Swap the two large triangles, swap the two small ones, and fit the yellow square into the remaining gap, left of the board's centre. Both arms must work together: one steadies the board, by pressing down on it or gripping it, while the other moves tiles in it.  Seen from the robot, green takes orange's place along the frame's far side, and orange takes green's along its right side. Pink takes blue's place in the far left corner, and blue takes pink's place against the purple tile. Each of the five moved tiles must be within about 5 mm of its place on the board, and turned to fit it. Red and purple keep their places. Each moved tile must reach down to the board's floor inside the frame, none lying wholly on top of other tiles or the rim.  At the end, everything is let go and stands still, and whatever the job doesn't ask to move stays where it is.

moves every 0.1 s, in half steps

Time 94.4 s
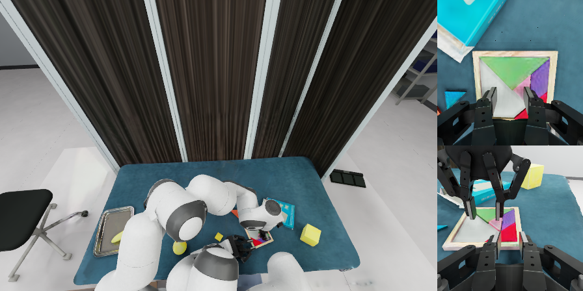C546 R545764324588535531533500406026e496632258 L555763339498600506534506406037e469626312

R466556497493496516500 L498500510
R466556497493496516500 L496500510
R466556497493496516500 L496498510
R466556497493496516500 L498500506
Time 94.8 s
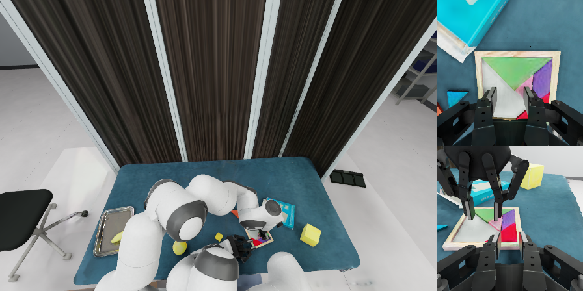C546 R545764324588535531533500406026e496632258 L555763340497600507534508406037e469627312

R466556497493496516500 L498500504
R466556497493496516500
R466556497493496516500
R466556497493496516500
